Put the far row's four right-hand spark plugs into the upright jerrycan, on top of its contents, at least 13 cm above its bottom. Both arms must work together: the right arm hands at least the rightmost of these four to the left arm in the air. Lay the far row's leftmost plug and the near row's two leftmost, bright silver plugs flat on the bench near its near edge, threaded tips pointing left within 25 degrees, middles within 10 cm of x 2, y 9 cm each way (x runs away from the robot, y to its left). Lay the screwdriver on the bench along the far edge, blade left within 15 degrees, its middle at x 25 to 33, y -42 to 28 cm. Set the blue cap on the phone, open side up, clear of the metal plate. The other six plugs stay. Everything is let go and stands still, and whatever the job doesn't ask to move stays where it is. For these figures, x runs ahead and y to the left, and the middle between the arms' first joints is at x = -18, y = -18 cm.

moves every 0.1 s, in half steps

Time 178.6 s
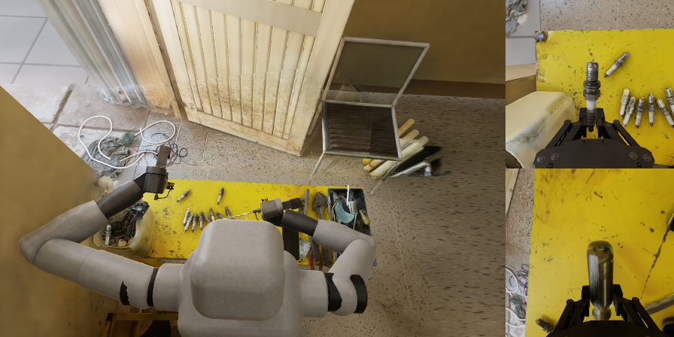C563 R522804350500595530527529408027e592730295 L417763359482593531598520496011e374685283

R503506520506504500490 L449450479504500502490
R501502512 L467466488
R501504510502502500490 L469470484
R503506516502504500490e488512493 L459462475
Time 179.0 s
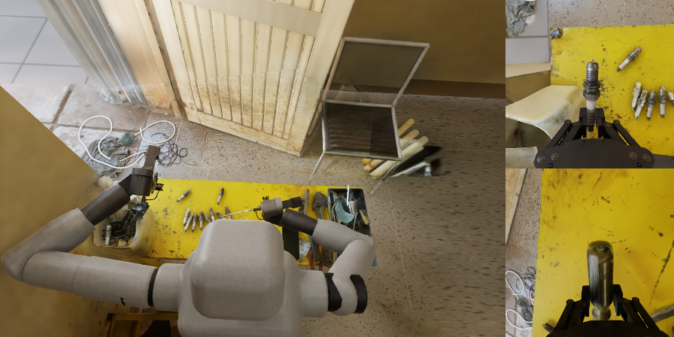C563 R523804353500594533525532409027e591730294 L409756354481593532598522495011e372681273

R505506520e486514493 L448452473502498500490
R505508520498506500490 L448454471502494500490
R504508524498508500490 L450458467502494500490
R503506518 L465472478
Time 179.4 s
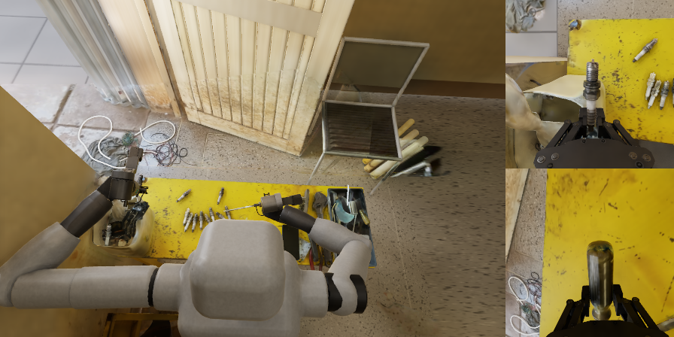C563 R524806357501595532521531407027e589732294 L399749349480593532598522498011e371677261

R505506522498504500490 L468476474500494500490
R506508526496506500490 L462472466500492500490
R508506533494508502490 L452472459498490500490
R508508531490508501490 L455476455496490500490
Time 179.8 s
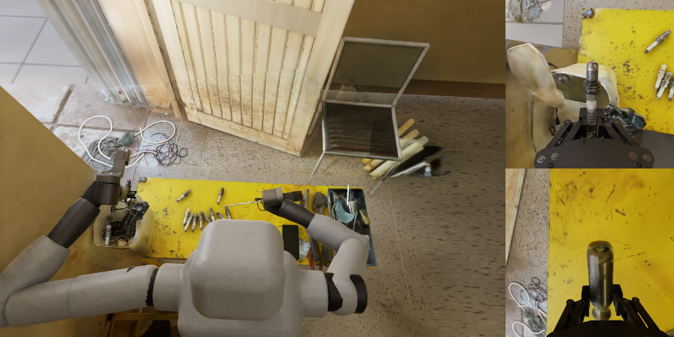C563 R526807362502596528517528405027e586732297 L390744340478593529597522503012e372674250

R508508533488508501490 L455482451496488502490e511466449
R508508533488508501490 L455488449496488502490e515458451
R510510531486508501490e471504514 L457498443492488501490
R510510529486506501490e467504514 L460504441490486501490
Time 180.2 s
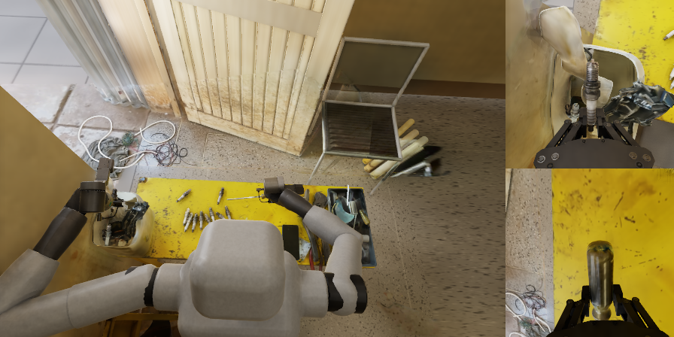C563 R527809368503598519512518402027e581731301 L382742330475594523597523510012e375668240

R508512527484506503490 L464512442490486499490
R509512523484506503490 L464518440490488499490e518458469
R508510525484508503490 L468528442490488499490e517456477
R507512522484506503490 L465534444488488501490
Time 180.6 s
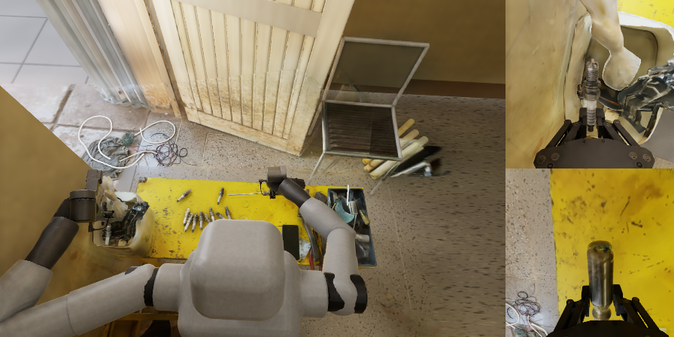C563 R529812372501600507507507400027e575730305 L375746319473595515596524517012e378662235

R507518518486504503490e459500513 L473548458490490499490
R505522514490504501490e459506507 L476554470494492500490
R500518502492504501490 L489538483496496498490
R500516498 L494534494e497490516
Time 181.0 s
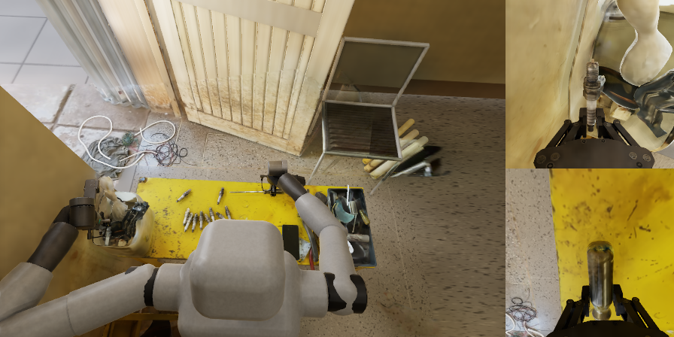C563 R530815374500600500505500400027e569730307 L371754314473596510595525520012e378662234

R500514500 L492536501e495490520
R498514500 L490536495
R496514500 L492530496
R496510498e489510491 L496520498
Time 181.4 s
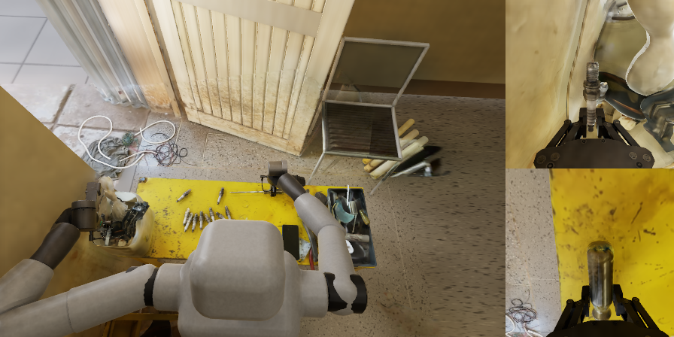C563 R530817375501600501505501400027e568730307 L369760314473596510595525520012e377661237

R496508496e489512489 L498516500
R494508494 L498516500
R498510496 L496516500
R498510498 L496516500
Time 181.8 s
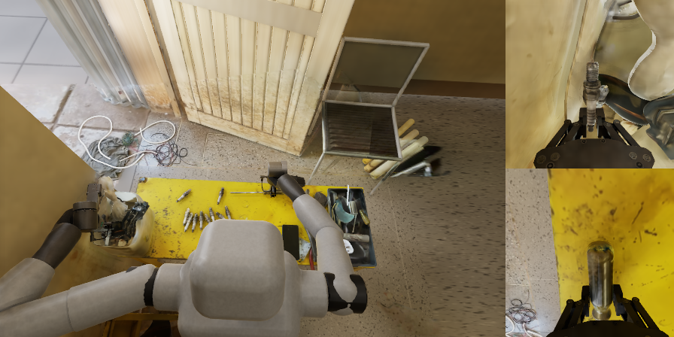C563 R530818375500600500505500400027e566731306 L368763314473596510595525520012e377662238

R498508498 L496516500
R496506496 L498514500
R498504496500500502516 L500506500500500500514
R498502496500500502516 L502502500500500500511
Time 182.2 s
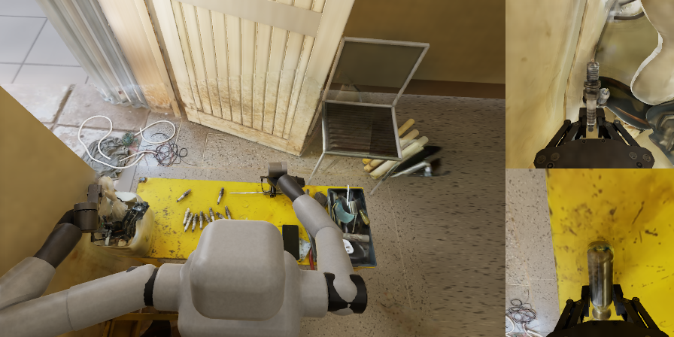C563 R530819374500600500505500400033e566732306 L368765314473596510595525520017e376662239

R498500498500500500514 L502500498500500500509
hold
hold
hold
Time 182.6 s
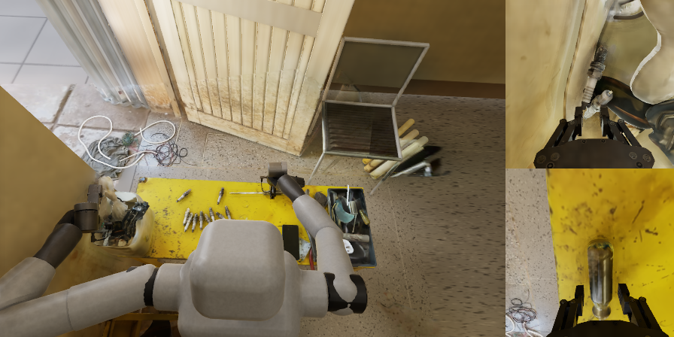C563 R530819374500600500505501400042e566732306 L368765314473596510595525520022e376662239

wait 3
R500488500 L508470500
R500478500 L516442499
R502480504 L510446507
R502474504 L515448517504502500500
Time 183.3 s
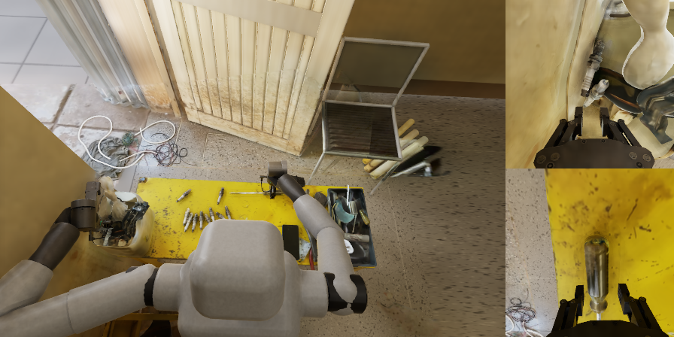C563 R530816373500600500505500400042e568731306 L371756313474596509595524520022e378660236

R502466504 L523440523502504498500
R502464506 L522438527504506498500
R498470496502496500500 L526454540506508496507e499484512
R493474486504492500500 L533466552508510493507e495488524
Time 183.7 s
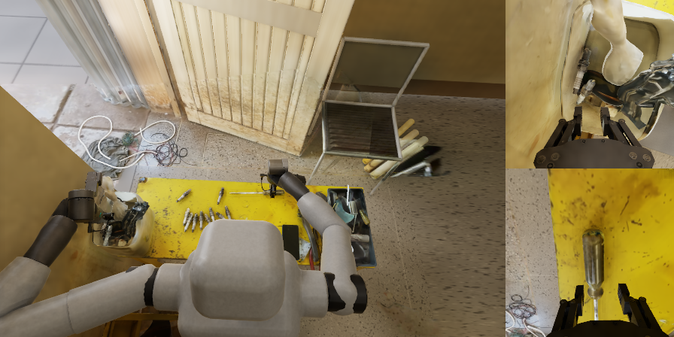C563 R529810372499600500506500400042e573729308 L377747319477597513597520516025e378659237

R489480477504492500500 L541478557507514490506
R488484475502492500500 L542484559506514492500
R486488473502492500505 L544492559506514492500
R488488473502492502505 L547498557504514492500
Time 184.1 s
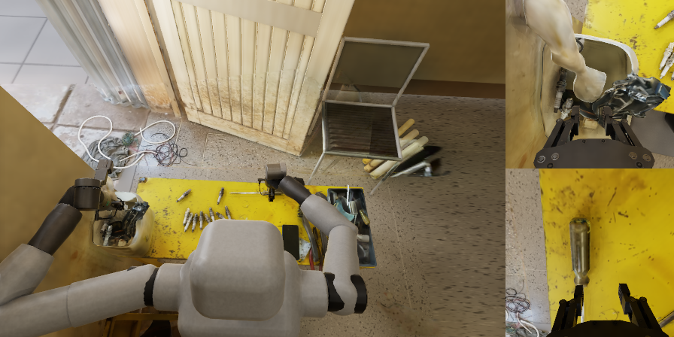C563 R526807367499600502511502401044e578728307 L386744330485597518599514508029e375662244

R486492469502492502506 L549504555505512490500e487512549
R488496469502492500500 L551506553504512492500e489512549
R484496469502492500500 L549512547502512494500
R486496469500492502500 L553516545502512494500
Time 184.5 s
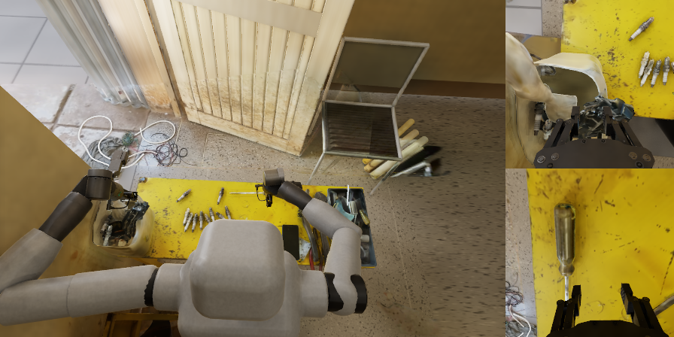C563 R523806361498600503516503401049e581728305 L396746340491597522600509500029e372666254

R488498467500492502505 L555518544502512494500
R488498467500494500505 L558520540502512494500
R486498467500494500500 L560524536502510496500
R486496469502492500500 L560526534502508498500
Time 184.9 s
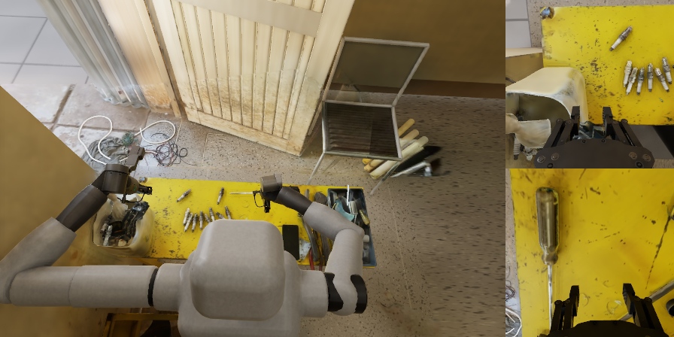C563 R521806355498600502520503402053e582728304 L405750347495597523600506493029e371675263

R488496469502492500500 L562530530500508496500
R486498467500492500500 L560532528500508496500
R486498467500492500500 L559534526500508498500
R488498467500492502500 L559538522500508498500
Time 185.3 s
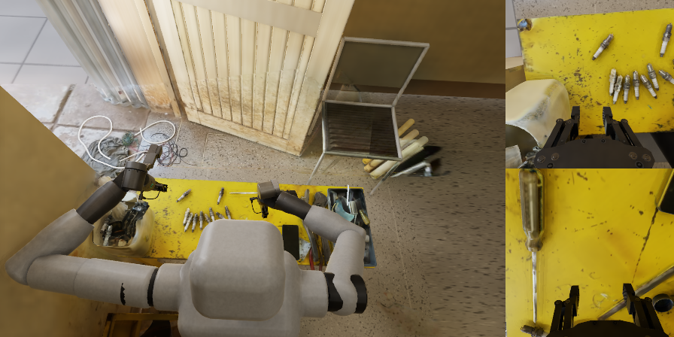C563 R518805349497600503525504403053e584728303 L417756352498597524599505488029e372685273

R488498467500492500500 L559540520498508498500
R488500469500492500500 L557542518498506500500
R486498469500492500500 L557542518498506500500
R488498471500494500500 L557542516
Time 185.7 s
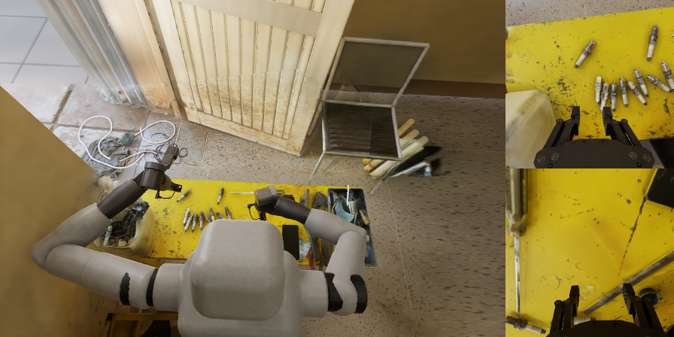C563 R515805342497600502531503405053e585729302 L430765356500597523598505483029e377696283

R488498467500492500500 L555544515498504498500e523522546
R488498469500492500500 L555546513498504498500e523516548
R488498467500492500500 L551544515498504500500
R488498467500492498500 L553546513496506500500
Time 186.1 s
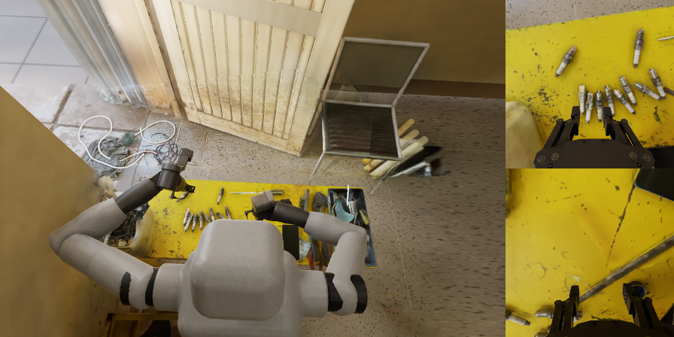C563 R512805335497600502536503407053e585729301 L441775359501598521598503480029e382702292

R488498467500492498500 L551548511
R486496471500492500500 L550550509496502500500e532518540
R484496471500492500500 L550552505496502500500e532514540
R486496471500492500500 L545550511498504500500
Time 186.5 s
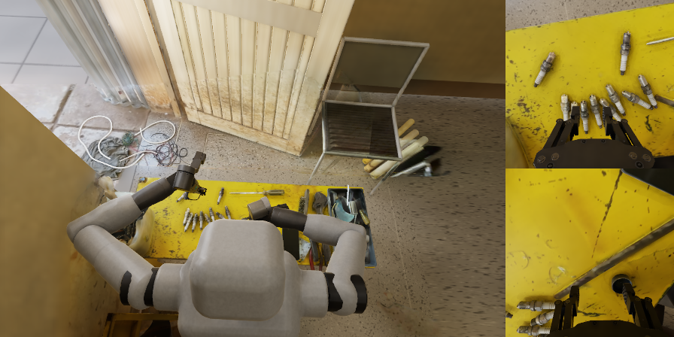C563 R510805329498600501541502409053e585728302 L451785361502598519598502478029e388707299

R486496471500492498500 L548552509496504498500
R486496471500494498500 L546554507
R489496483 L528534504
R493498484500496500500 L526530500496500500500
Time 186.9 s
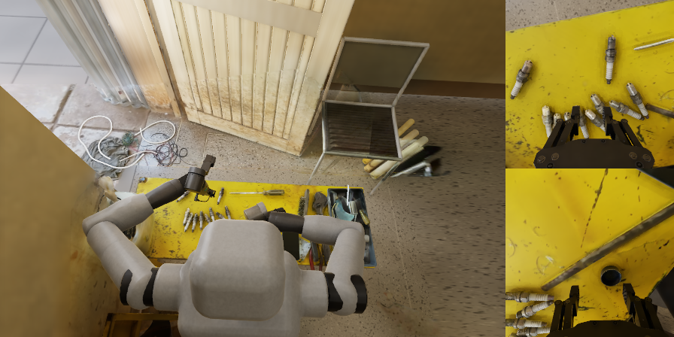C563 R508805324499600501544501410053e584728304 L458793362503598517597501477029e394712303

R493498484500494500500 L526532506e525504524
R491496481500494500500 L528536504496502498500e525504524
R493496492 L512518507
R494496494500498500500 L510514505
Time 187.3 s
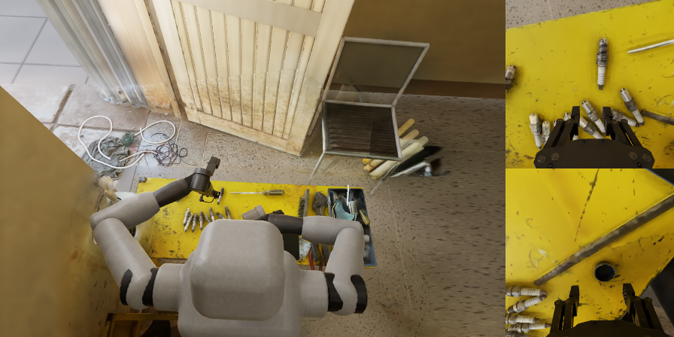C563 R507805321499600501546501411053e583727304 L462799362504599515597500476029e398713306

R494498494 L514516505
R494498494500496500500 L514518503
R494498494 L510514501498500500500
R496496494 L510512501
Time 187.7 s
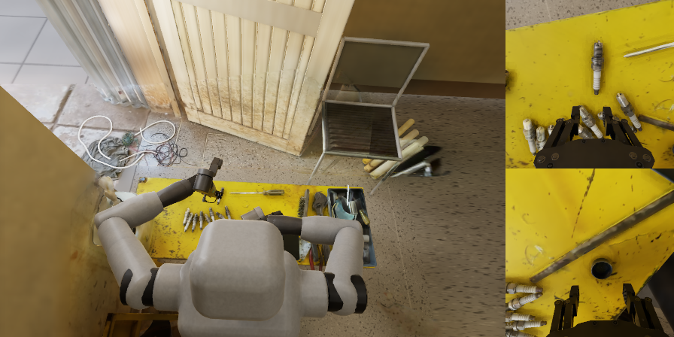C563 R506805319499600500547501412053e583727305 L465801363504599515597500476029e400714307

R496496494 L510512501
R496498496500498498500 L510514501
R496498496 L510512503498500500500e509496511
L506508500e507494510
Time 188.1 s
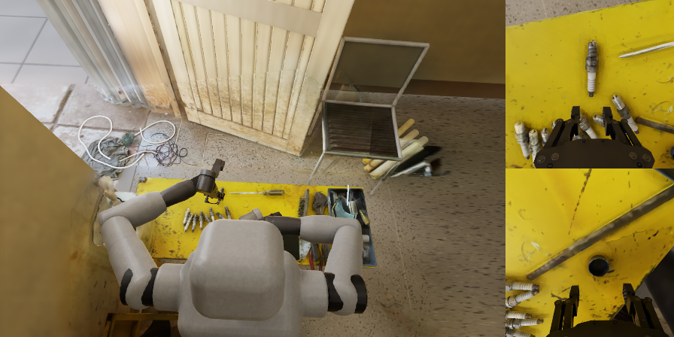C563 R505804317500600500548500412053e582727306 L467804362504599513597499476029e402715308

L500500506
L500498504
L500498504
L500498504
L500498504
hold
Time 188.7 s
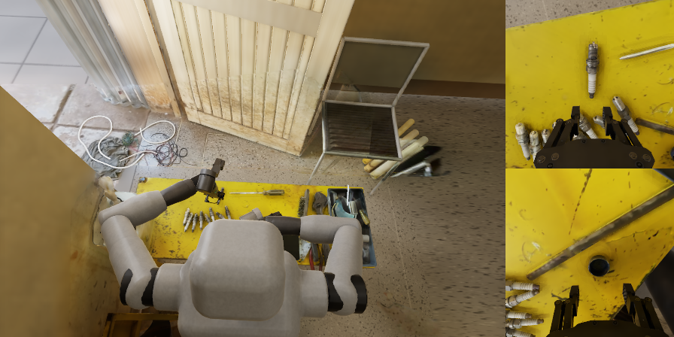C563 R505804318500600500548500412053e582727306 L467804363504599514597499476029e403715309

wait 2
R496522500 L503520508
R492542498 L509540515
R495558492 L505556508
R498560494e491540455 L502560504
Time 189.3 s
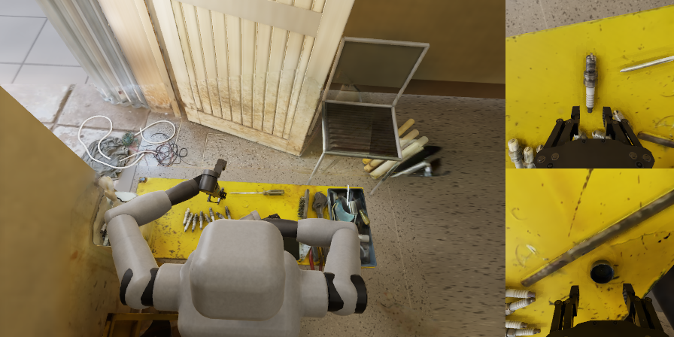C563 R504812318500600501549501413053e580730303 L468811366505599514597499476029e407717310

R502554496e493538453 L500556502
R502546492 L500546500
R500530498498500502487 L500530500500498500489
R502518498498500502487 L498518498500498500489
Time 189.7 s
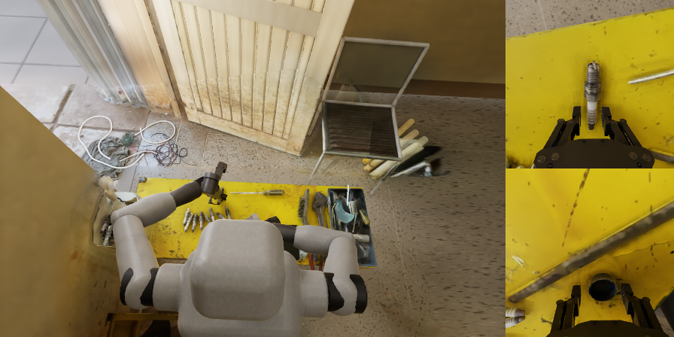C563 R504819317499600500549501413046e578735297 L468819367504599514597499477023e410720311

R502508498500502500460 L500510498500500500474
R504506498500502500460 L500506498500500502480
R502504498500500500466 L500504498500500500489
R502504498498500500466 L500504496500500500489
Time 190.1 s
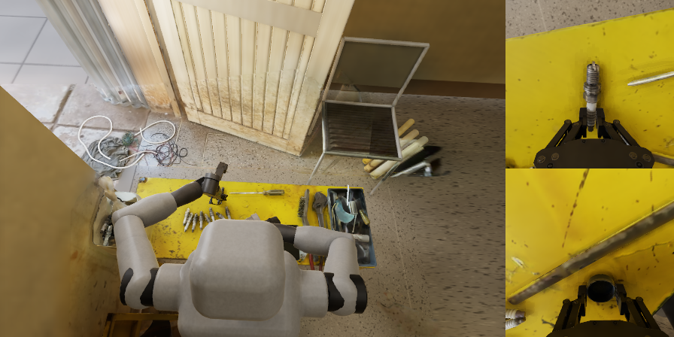C563 R504820318499600500548501412035e578735297 L468819367504599515597499476011e410720311

R502486498498500498466e502504494 L496472496498498500489
R502468498e506498500 L496440496
R496446498 L500414506502492500490e473488490
R500438504 L500410506504482498490e475490490
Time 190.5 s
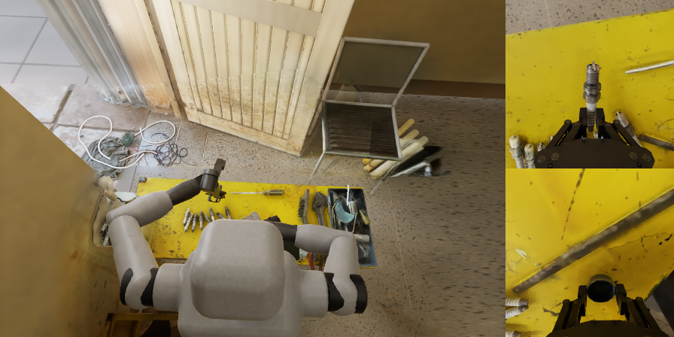C563 R504813316500600499548499412035e579733299 L467808366502599514598500482011e407718310

R502434506 L500432498502474496490
R502434506 L494454498502470498490
R504460506 L496476500500482500490
R502486506 L500492500
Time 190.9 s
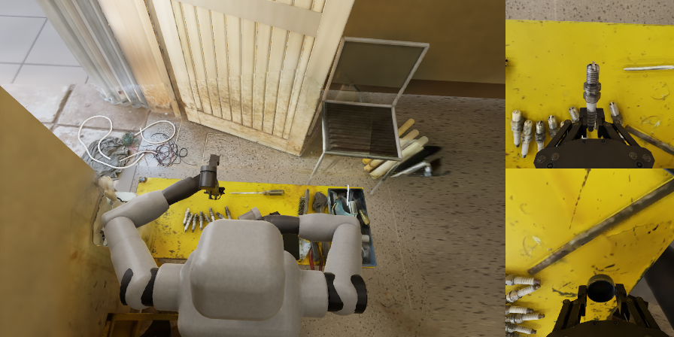C563 R504803317499600500548500412035e581726307 L466800365501599514600500496011e404717308

hold
hold
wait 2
R508502504506502504490 L480478505504504502490
R514504507509506509490 L457458507506510506490
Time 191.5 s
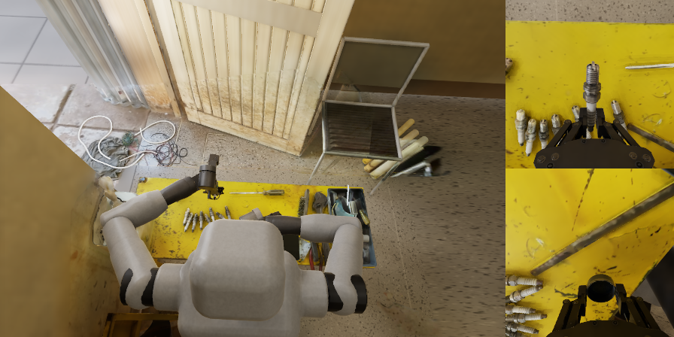C563 R505803318498600502547503412035e583726306 L464798365500599515600501494011e402716308

R512506501506504506490 L461464510506508506490
R508504499506504506490e520522463 L463462508504508504490
R508504502508504506490e523524457 L454456503504510504490e462454494
R514506495506506506490 L443446507508508506490e454446491
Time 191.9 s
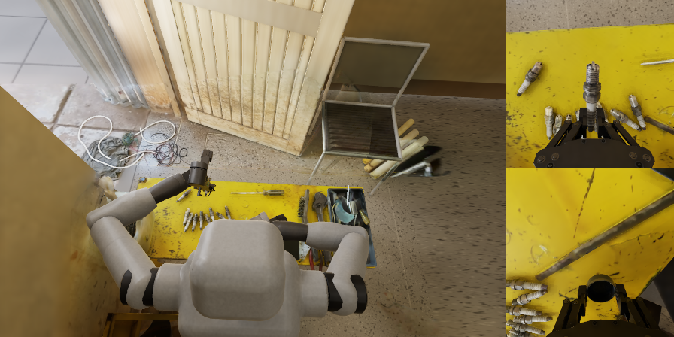C563 R507804319494599508544510411035e588729299 L455789367497598518599505488011e396709306

R506502498504502504490 L464466504506506506490
R510502501504504504490 L466468498504504504490
R512504505508504506490 L454460495504506504490
R518506503508504506490e525514453 L440450498506506506490
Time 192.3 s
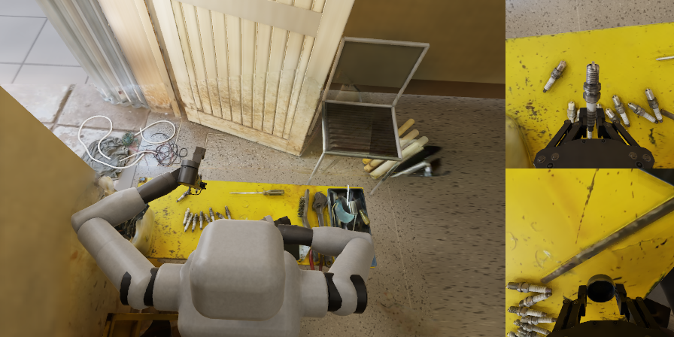C563 R509804320490599513541516410035e591730295 L446782366494598521598509484011e389703303

R510504501504502504490e512514463 L464466500504504502490e473462486
R510504499502504504490 L466468496504502502490e473460484
R514504503506504504490 L452460491506502504490
R520506503508506504490 L442450490506502504490
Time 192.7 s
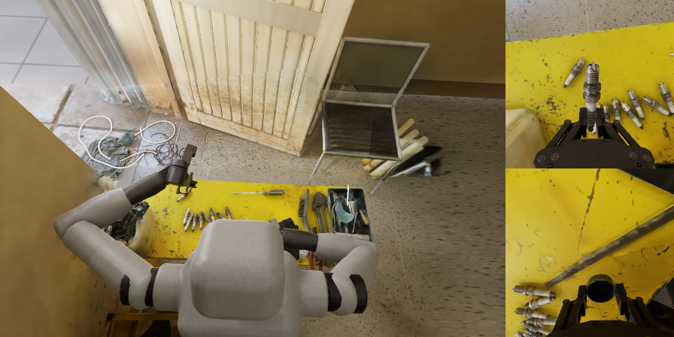C563 R512805321488598517538520410035e595731288 L438774365493597524598512483011e384696299

R512504501504504504490 L464468494
R512504501504502504490e512508465 L466468494504500500490
R516502505504502504490e514508461 L455462485504500502490
R520506501504504504490 L443452484506498502490
